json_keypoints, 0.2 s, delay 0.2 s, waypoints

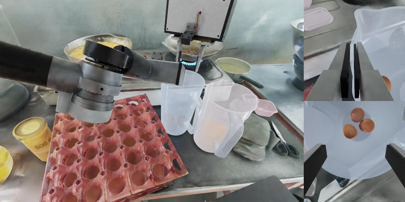R 476 -245 260, -12 8 -99, 78 62 -4, 52. L 500 -176 218, 63 -52 -57, -60 -80 6, 3. Base. Head -18 42. Camera 138 -25 462, 71 -24 -67, -30 -95 1
{"right": {"points": [490.1, -254.8, 378.9, 447.5, -267.3, 261.8, 503.7, -222.5, 258.7]}, "left": {"points": [423.9, -113.6, 287.1, 493.1, -184.9, 218.9, 506.8, -166.6, 217.5]}, "base": [0.0, 0.0, 0.000], "head": [-0.314, 0.733]}

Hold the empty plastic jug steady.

{"right": {"points": [494.5, -257.5, 430.3, 453.7, -269.3, 312.6, 509.1, -225.0, 310.4]}, "left": {"points": [427.0, -112.7, 288.9, 496.6, -183.0, 220.1, 508.6, -167.0, 218.9]}, "head": [-0.311, 0.731]}
